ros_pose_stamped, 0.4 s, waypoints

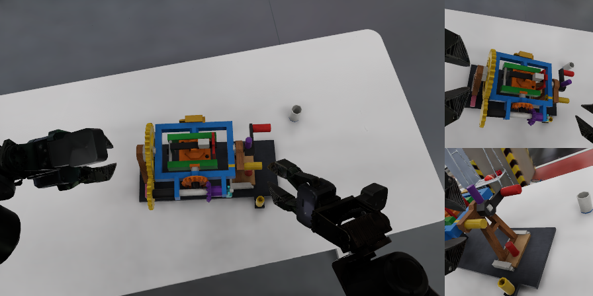R 423 -179 183, 67 42 -61, -71 11 -70, 35. L 475 126 313, 29 -44 -85, -95 -3 -31, 29. Camera 149 -28 1099, 36 -7 -93, -18 -98 0
right_pose: {position: {x: 0.4231, y: -0.1795, z: 0.1827}, orientation: {x: -0.657, y: 0.612, z: -0.111, w: 0.425}}
right_gripper: {position: 0.0353}
left_pose: {position: {x: 0.4751, y: 0.1259, z: 0.3130}, orientation: {x: 0.665, y: -0.695, z: 0.269, w: 0.049}}
left_gripper: {position: 0.0286}

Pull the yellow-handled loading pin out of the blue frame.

right_pose: {position: {x: 0.4229, y: -0.1785, z: 0.1821}, orientation: {x: -0.659, y: 0.610, z: -0.113, w: 0.425}}
right_gripper: {position: 0.0356}
left_pose: {position: {x: 0.4724, y: 0.1273, z: 0.3160}, orientation: {x: 0.662, y: -0.697, z: 0.272, w: 0.051}}
left_gripper: {position: 0.0301}
